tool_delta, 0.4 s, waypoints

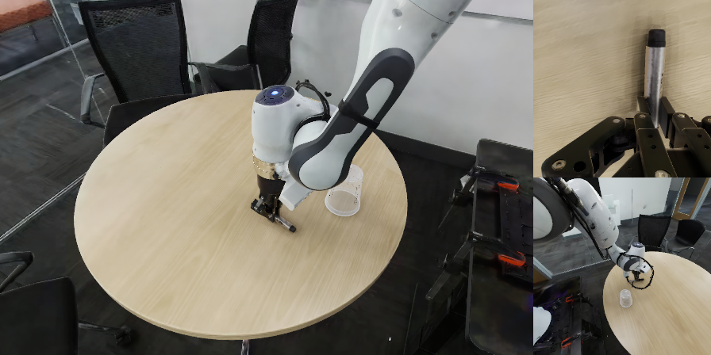R 12 645 512, 0 100 1, -66 1 -75, 15. Camera 658, -1 71 71, 100 1 0

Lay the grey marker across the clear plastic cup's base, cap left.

R508486437499500478485
